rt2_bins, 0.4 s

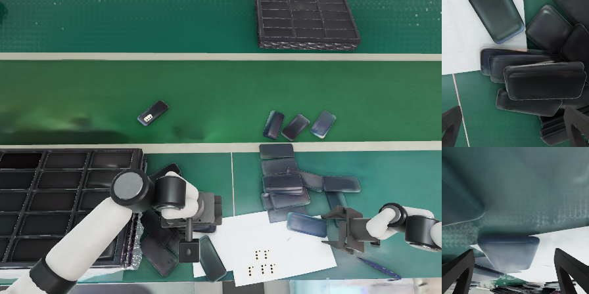R 273 -199 24, 14 50 -85, -97 26 0, 70. L 302 180 139, -3 0 -100, 1 100 0, 89. Camera 187 128 754, 45 -3 -89, -4 -100 2

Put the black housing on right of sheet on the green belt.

0 128 128 121 128 128 128 58 128 128 128 128 128 128 2
